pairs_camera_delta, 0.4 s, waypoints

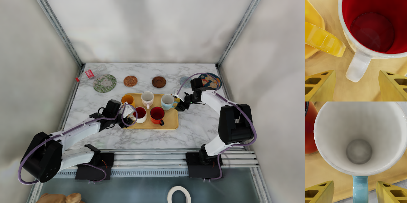R 150 17 881, -60 25 76, 29 -82 50, 46. L -147 103 857, 45 8 89, 67 64 -39, 46. Camera 852, 1 -50 -86

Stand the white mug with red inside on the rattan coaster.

R: position x=+2 y=+1 z=+8 rotation rx=-0.1 ry=+1.2 rz=-0.1 grip=-1 | L: position x=+8 y=+5 z=-1 rotation rx=+0.7 ry=+0.8 rz=+1.3 grip=-9
